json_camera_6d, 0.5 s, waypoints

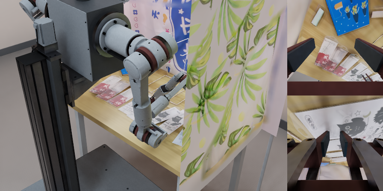R 51 42 1902, -37 43 83, -82 27 -51, 22. L -144 -282 2114, 1 85 53, 99 6 -11, 78. Camera 1104, 0 -84 -55
{"right": {"position": [0.051, 0.042, 1.902], "rotation": [0.443, 0.862, -0.248, -0.818, 0.275, -0.505], "gripper": 0.022}, "left": {"position": [-0.144, -0.282, 2.114], "rotation": [0.126, -0.528, 0.840, 0.992, 0.060, -0.111], "gripper": 0.078}}

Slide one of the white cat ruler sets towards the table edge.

{"right": {"position": [-0.009, 0.074, 1.856], "rotation": [0.404, 0.873, -0.272, -0.846, 0.245, -0.473], "gripper": 0.022}, "left": {"position": [-0.143, -0.283, 2.115], "rotation": [0.126, -0.528, 0.840, 0.992, 0.060, -0.111], "gripper": 0.078}}
